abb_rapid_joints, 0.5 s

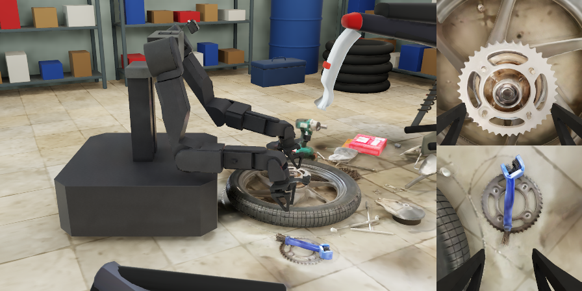R joints -14 4 -10 -76 -2 -14 73, 558 -320 172, 29 -12 -95, -41 -91 -1, 54. L joints 34 3 -34 52 23 46 -64, 639 85 173, 27 9 -96, 29 -96 -1, 99. Torso joints 328. Base. Camera 306 -1714 908, 0 94 -34, 100 0 0
T_ROB_R: MoveAbsJ [-14.3,4.5,-9.8,-76.4,-2.0,-13.8,72.9], vmax, fine, tool0;
T_ROB_R: g_MoveTo 54.1;
T_ROB_L: MoveAbsJ [33.9,3.3,-34.4,52.3,22.5,45.5,-64.3], vmax, fine, tool0;
T_ROB_L: g_MoveTo 98.9;
Set_torso [328.0];
Set_base [0.0,0.0,0.0];

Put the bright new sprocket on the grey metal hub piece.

T_ROB_R: g_MoveTo 54.6;
T_ROB_L: MoveAbsJ [33.7,-1.1,-41.9,68.2,18.0,53.9,-79.1], vmax, fine, tool0;
T_ROB_L: g_MoveTo 99.7;
